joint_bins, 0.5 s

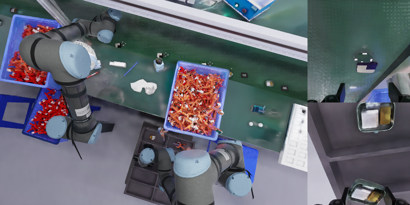R joints 20 -132 -129 1 109 120, -125 6 -122, -37 5 -93, -15 -99 0, 55. L joints -84 -129 -93 -51 138 86, 638 608 54, -12 73 -67, -99 -15 1, 67. Camera 149 1 1008, 15 4 -99, 29 -96 0

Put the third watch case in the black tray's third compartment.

127 111 132 141 128 127 42 128 128 128 128 128 128 197
